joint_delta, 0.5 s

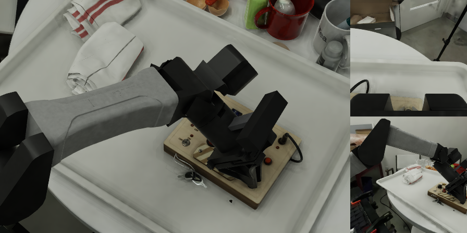R joints -18 153 133 -43 49 53, 516 -284 53, 4 -81 -58, -100 -8 4, 10. Camera 169 -383 817, 41 31 -86, 60 -80 0

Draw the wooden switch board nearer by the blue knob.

R502514519493514521490
